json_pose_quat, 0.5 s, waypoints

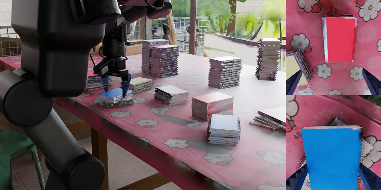R 250 121 44, 0 0 -100, -38 92 0, 80. L 329 385 180, 0 0 -100, -2 100 0, 100. Camera -411 -993 411, 56 78 -28, 81 -58 0
{"right": {"position": [0.250, 0.121, 0.044], "rotation": [0.001, -0.196, 0.981, 0.000], "gripper": 0.080}, "left": {"position": [0.329, 0.385, 0.180], "rotation": [0.002, 0.010, -1.000, -0.002], "gripper": 0.100}}

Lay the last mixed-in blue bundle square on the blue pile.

{"right": {"position": [0.249, 0.121, 0.067], "rotation": [0.002, -0.195, 0.981, 0.000], "gripper": 0.062}, "left": {"rotation": [0.001, 0.009, -1.000, -0.001], "gripper": 0.101}}
